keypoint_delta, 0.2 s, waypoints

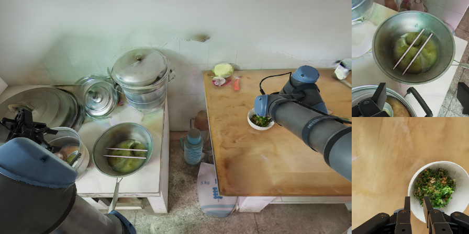R 434 749 595, -4 99 15, -23 -16 96, 19. L -504 665 432, 53 79 30, 49 0 -87, 88. Camera 1011, -2 77 63, 100 3 0

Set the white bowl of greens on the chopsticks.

R524519499503500495500499503 L500500500497500504502500496
